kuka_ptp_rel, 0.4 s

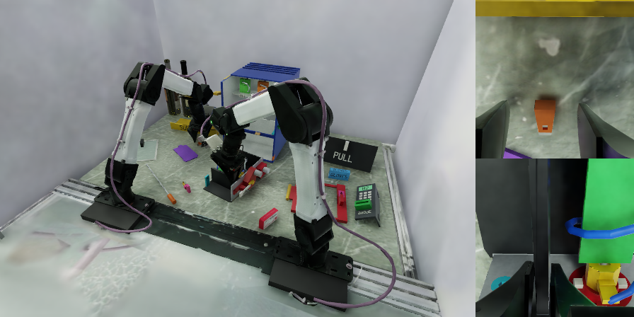R joints 57 106 73 -43 -5 -18, 191 -4 59, 7 25 -97, 97 -25 1, 8. L joints -8 127 95 -43 -3 -7, 444 253 19, 27 1 -96, 1 -100 -1, 44. Camera -447 -266 627, 77 29 -58, 35 -94 0

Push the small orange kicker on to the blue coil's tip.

R: GRIP(0.0)
L: PTP_REL {A1 -0.03, A2 0.17, A3 0.10, A4 0.10, A5 -0.07, A6 0.15}
L: GRIP(0.0)
